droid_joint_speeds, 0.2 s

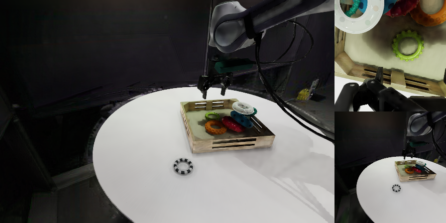R joints 4 42 4 -76 -6 119 22, 742 82 103, 2 -1 -100, 19 98 -1, 87. Camera 270 568 406, 77 -41 -49, -48 -87 -4

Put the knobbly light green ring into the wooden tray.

[0.00, -0.04, 0.00, 0.08, 0.01, -0.12, 0.00, 0.00]
